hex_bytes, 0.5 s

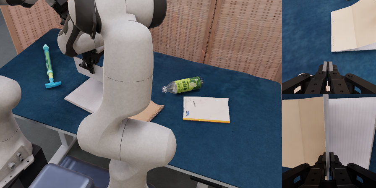R -219 732 967, -1 99 13, -55 11 -83, 4. L -318 664 1231, 58 78 -22, -55 17 -82, 1. Camera 884, 0 67 74, 100 0 0

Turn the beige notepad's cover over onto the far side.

7F88047FF800800800FFF7F97FD7FE800800800FFF
